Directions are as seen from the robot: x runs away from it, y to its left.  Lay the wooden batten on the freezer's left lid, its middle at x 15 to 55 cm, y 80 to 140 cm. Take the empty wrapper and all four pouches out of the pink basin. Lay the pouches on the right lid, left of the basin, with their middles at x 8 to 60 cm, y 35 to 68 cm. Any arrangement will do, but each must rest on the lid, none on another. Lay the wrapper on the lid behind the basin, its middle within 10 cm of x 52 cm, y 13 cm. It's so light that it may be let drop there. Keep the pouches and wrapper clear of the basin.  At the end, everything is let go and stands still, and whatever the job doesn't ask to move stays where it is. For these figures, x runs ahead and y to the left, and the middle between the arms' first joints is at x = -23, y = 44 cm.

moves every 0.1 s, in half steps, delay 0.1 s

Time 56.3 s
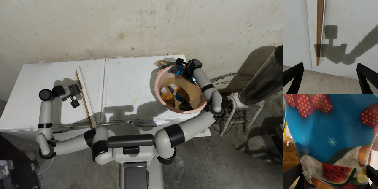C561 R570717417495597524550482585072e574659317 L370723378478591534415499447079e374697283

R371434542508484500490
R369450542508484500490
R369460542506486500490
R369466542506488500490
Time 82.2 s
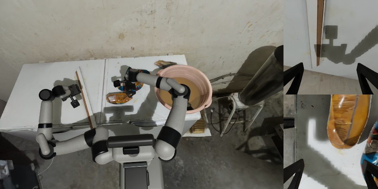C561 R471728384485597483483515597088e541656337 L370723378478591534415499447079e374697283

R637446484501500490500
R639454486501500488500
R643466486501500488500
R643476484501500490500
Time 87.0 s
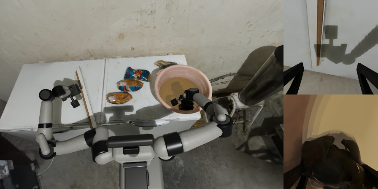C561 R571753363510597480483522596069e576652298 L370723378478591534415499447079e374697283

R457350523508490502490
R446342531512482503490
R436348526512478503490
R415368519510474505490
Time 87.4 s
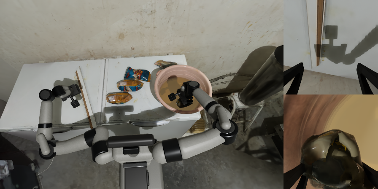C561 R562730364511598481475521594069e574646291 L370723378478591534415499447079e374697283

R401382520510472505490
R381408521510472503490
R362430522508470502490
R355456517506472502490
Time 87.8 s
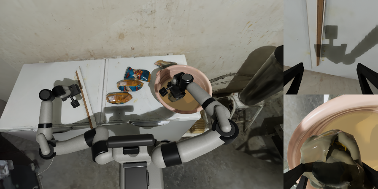C561 R543712367511599487458517589069e571642291 L370723378478591534415499447079e374697283

R357472518506474502490
R359494518508474502490e444474561
R357510520510472503490e438480568
R371538516508472502490
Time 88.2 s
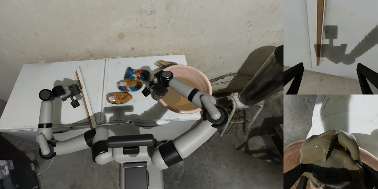C561 R516712370512599490443515581069e563639304 L370723378478591534415499447079e374697283

R381558517508472504490
R405588510506472504490
R425606508506472502490
R446612507506476502490
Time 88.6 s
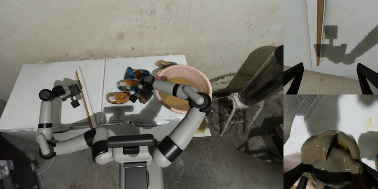C561 R495728371511599495428511568068e554642319 L370723378478591534415499447079e374697283

R457612511506478502490
R465590508504488502490
R469568508504496502490
R471542510
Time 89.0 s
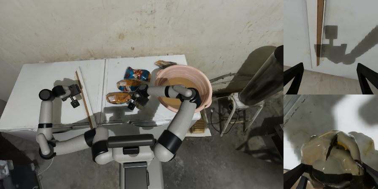C561 R489751371511599498421510561068e548652331 L370723378478591534415499447079e374697283

R477530513
R485508511
R489502509
R490496507
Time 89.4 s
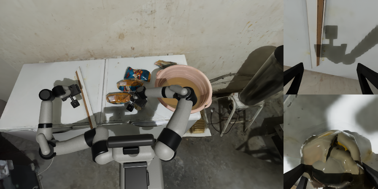C561 R487757372511599498421510561068e546656334 L370723378478591534415499447079e374697283

R490496507
R490496507
R490496507
R490496507
R490496507
R490496507504498502522
R490498507504498502522
R490496507504498502520
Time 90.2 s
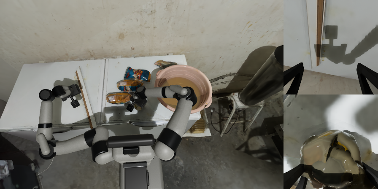C561 R486757373511599499421509560077e546656334 L370723378478591534415499447079e374697283

R496494504502500500505
R498494504
R498496502
R498496502
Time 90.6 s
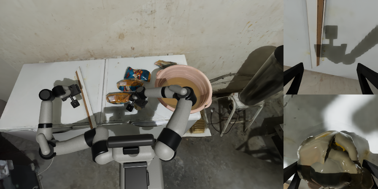C561 R486757373510599500421508560088e545656335 L370723378478591534415499447079e374697283

hold
hold
R496462500
R492424500
R478388497493500510500
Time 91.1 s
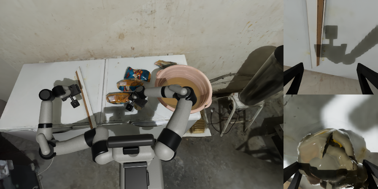C561 R484753373510599501420507560088e546654334 L370723378478591534415499447079e374697283

R474382496487502519500
R470384492480504525500
R467388488478502527500
R482436493487502515500
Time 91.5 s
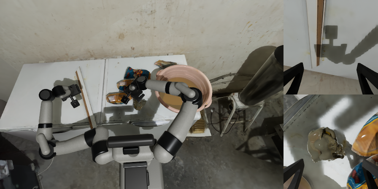C561 R477729372496600492419501559088e549647328 L370723378478591534415499447079e374697283

R502482498496502504500
R508508494
R508508494
R506506494
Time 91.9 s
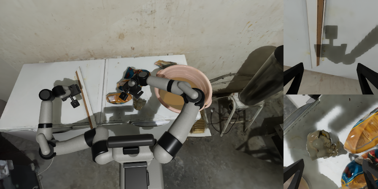C561 R475722373491599491420498559088e551646326 L370723378478591534415499447079e374697283

R506506494
R504504494
R502502496
hold
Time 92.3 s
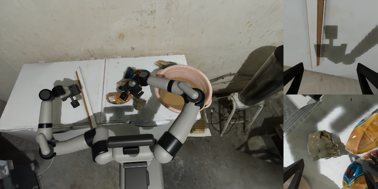C561 R475723372491599489420499560088e551646326 L370723378478591534415499447079e374697283

hold
hold
hold
hold
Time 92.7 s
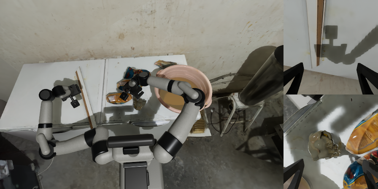C561 R475723372491599489420499560088e551646326 L370723378478591534415499447079e374697283

hold
hold
hold
hold
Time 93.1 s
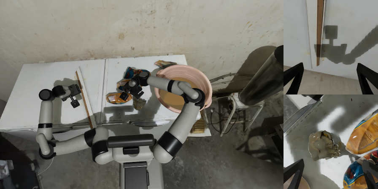C561 R476723372491599489420499560088e551646326 L370723378478591534415499447079e374697283

hold
hold
hold
hold
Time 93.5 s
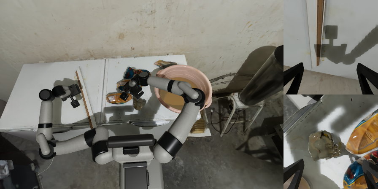C561 R476723372491599489420499560088e551646326 L370723378478591534415499447079e374697283

done
